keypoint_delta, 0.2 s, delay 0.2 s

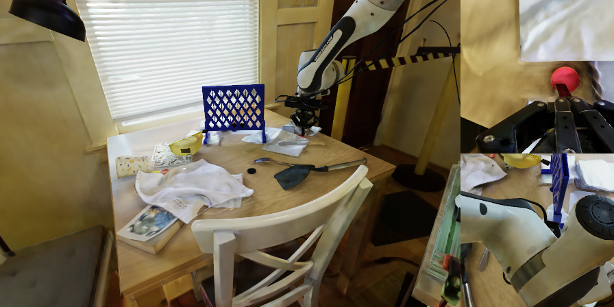R 304 451 985, 0 100 1, -85 -1 53, 0. Camera 470, -3 48 88, 100 6 0

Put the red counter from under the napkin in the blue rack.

R508492508497500499504500493
